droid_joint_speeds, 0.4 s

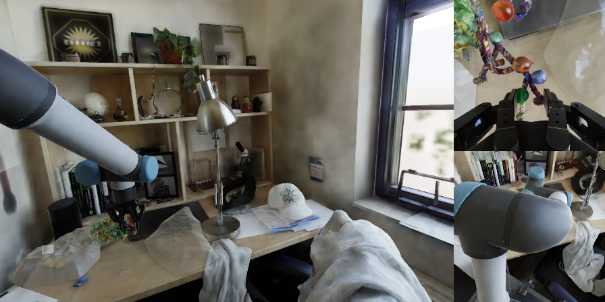R joints -176 -69 105 -126 -90 -15, 559 178 115, 0 0 -100, 34 -94 0, 34. Camera -58 -381 518, 95 26 -19, 26 -96 -6

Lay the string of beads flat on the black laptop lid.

[0.09, 0.58, -0.81, 0.22, 0.00, 0.91, 0.99]
